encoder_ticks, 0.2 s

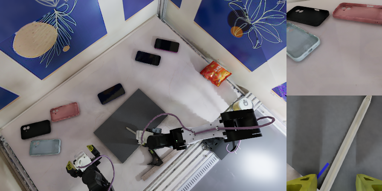R joints 57 98 44 1 14 8, 248 4 31, 52 37 -77, 67 -73 10, 33. L joints -8 91 20 48 -12 4, 385 288 84, 92 8 -38, 3 -99 -14, 93. Camera 195 58 999, 22 -20 -96, -66 -75 0
2701,3167,2551,2064,2209,2144,33,1962,3078,2276,2597,1913,2098,93

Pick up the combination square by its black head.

2677,3095,2537,2076,2102,1962,33,1962,3078,2276,2597,1913,2098,93
